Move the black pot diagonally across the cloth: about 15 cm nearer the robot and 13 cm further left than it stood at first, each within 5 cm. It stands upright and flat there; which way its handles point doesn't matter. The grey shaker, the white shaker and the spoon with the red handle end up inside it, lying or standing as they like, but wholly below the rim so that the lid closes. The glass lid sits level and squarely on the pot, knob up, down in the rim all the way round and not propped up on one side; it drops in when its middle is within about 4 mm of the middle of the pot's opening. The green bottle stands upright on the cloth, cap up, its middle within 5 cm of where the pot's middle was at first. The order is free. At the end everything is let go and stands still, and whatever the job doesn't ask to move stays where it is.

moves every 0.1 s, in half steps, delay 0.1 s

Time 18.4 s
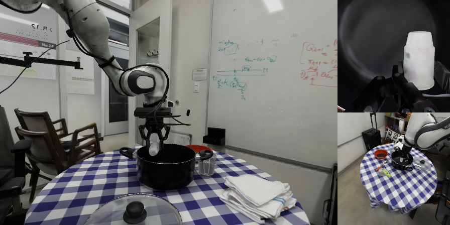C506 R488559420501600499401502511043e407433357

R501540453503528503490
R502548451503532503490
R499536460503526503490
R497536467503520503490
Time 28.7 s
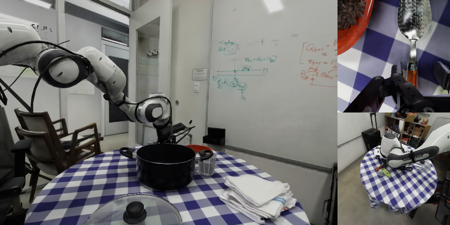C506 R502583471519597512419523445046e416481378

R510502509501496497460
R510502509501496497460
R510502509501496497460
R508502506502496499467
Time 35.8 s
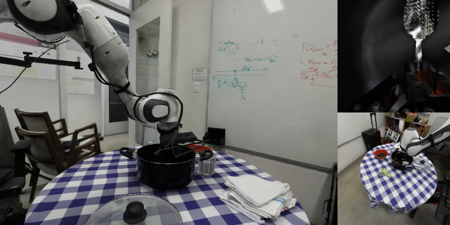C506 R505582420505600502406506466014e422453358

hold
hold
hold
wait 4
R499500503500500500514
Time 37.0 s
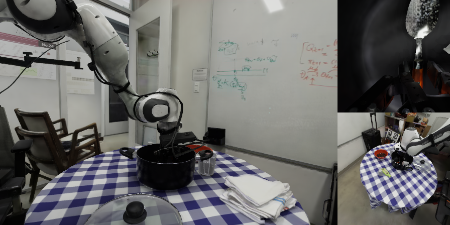C506 R505582419505600502406506466027e422452358

hold
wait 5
R498466501500510500500
R495434504501520502500
R485412507501534502500
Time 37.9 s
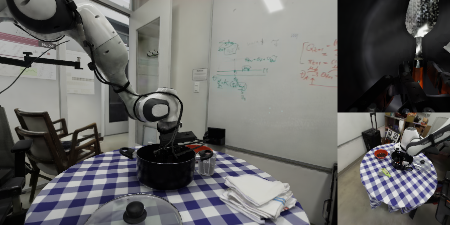C506 R505580420506600502405506468027e421451358

R471402508499544504500
R456406508500550506506
R448414509499554509506
R442422509499556509508
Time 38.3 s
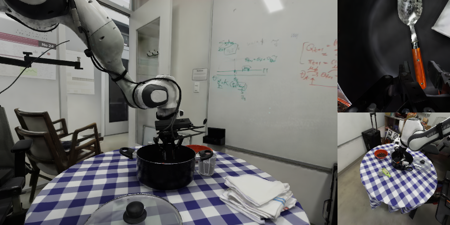C506 R503567423507600502401507488030e417444358

R440426510499556509500
R437432513499556509500
R434436516501556508500
R427446520501556508500
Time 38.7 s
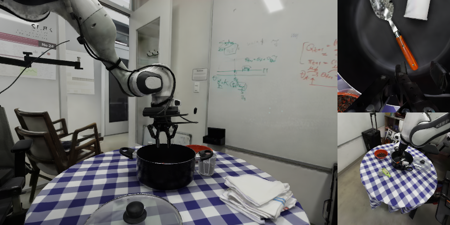C506 R496556427505600500401505516035e410437359

R424454524501554508500
R441470513498540507500
R442486511498536507507
R446500510500534506507
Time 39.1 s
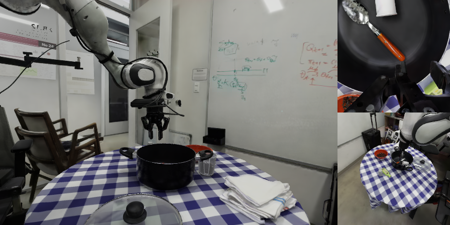C506 R487549432504600500408504539036e404432360

R448506509501534508505
R460506507500526506500
R472510505502522506500
R480514503501520504500
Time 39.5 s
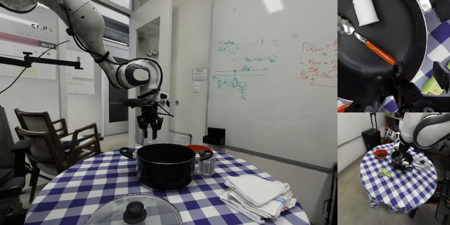C506 R481550434502600499415502552042e401430361

R484518501501518504500
R486518503501516504500
R487520506503516503500
R490520508503516501500
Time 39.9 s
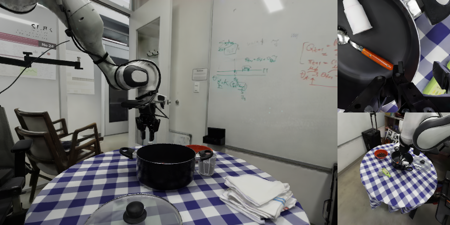C506 R478552434501600498419501559042e401430362

R492522509503516501500
R494520508503512501500
R499518509503508501500
R503514508503504501500
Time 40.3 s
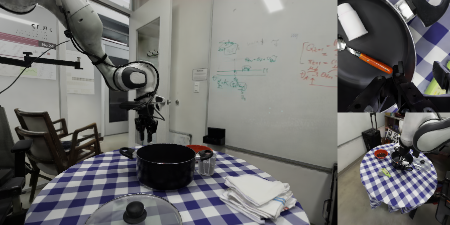C506 R476553434500600498423502564042e400430362

R504514507
R504512507
R504512507
R504512507
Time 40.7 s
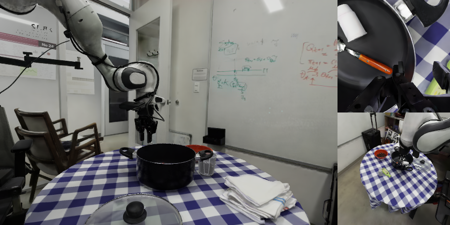C506 R476554434500600499424501565042e400431363

R504508505
R504504505
R504500505
R504498505
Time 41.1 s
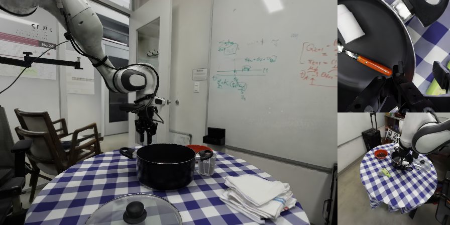C506 R476555435500600499425501566042e400431363

R505496503
R505498503
hold
hold
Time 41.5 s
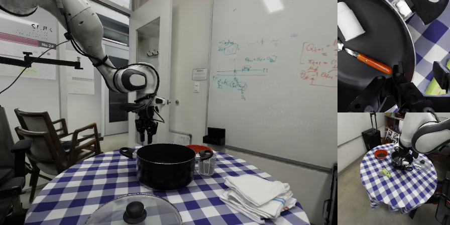C506 R477555435500600500424501565042e400431364

hold
hold
hold
hold
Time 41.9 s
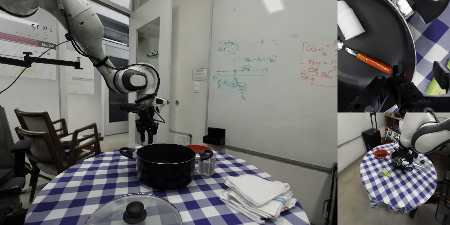C506 R477555435500600500424501565042e401432364

hold
R497498497
R497498497
R499524498
R502550499
R504560501
R508560504
R511542507
R511526507
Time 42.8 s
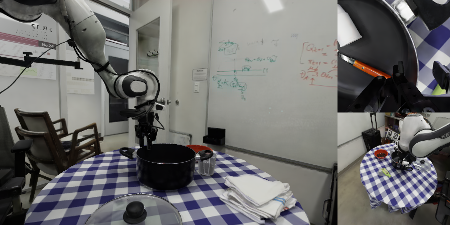C506 R476562434498600498424500565042e402435366

R511510507505502496500
R511504507505502496500
R509500508
R508502506
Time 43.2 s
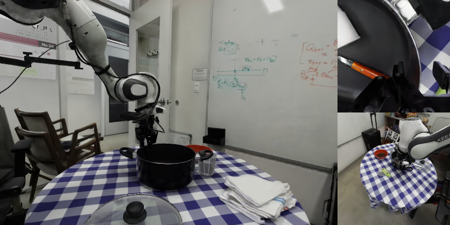C506 R476565434498600498424500565042e403436366

R508502506503500497460
R506502504503500497460
R506504504504500499461
R503504501504500499471
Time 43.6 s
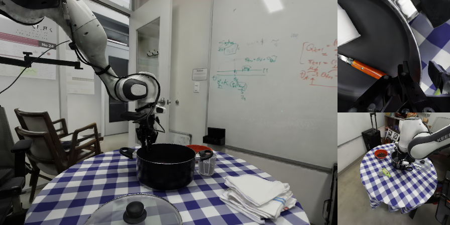C506 R477564435499600499424500565025e403436366

R500504500502500499480
R498502501500500500490
R496500499
R496500499
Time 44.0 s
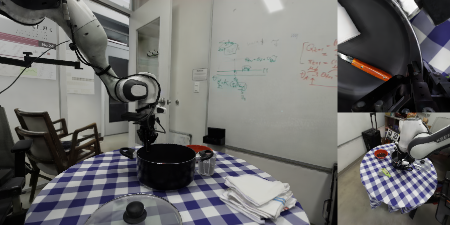C506 R478565435500600500424500565004e403436366

R496500499
R496500499
R496500499
R496500499
R496500499
R478460499
R461422498
R434410497500498500496
R411406492
R396410486498496501497
R418426483
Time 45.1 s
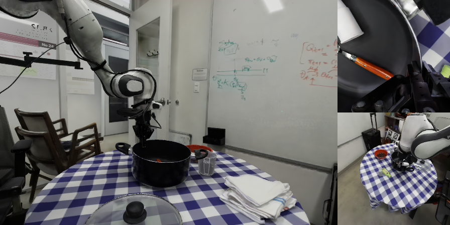C506 R470560437499600501423499563004e400432364

R423436479497494497496
R425442479498492494496
R417444479500486494496
R440446484501490491496
